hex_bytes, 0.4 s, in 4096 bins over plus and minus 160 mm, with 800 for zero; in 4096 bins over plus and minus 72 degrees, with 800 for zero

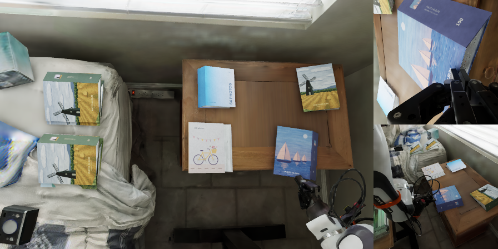R 474 873 -53, -9 65 76, 8 76 -64, 6. Camera 876, 8 98 16, 100 -8 0

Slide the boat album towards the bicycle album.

61382685A8007EA7EBFFE
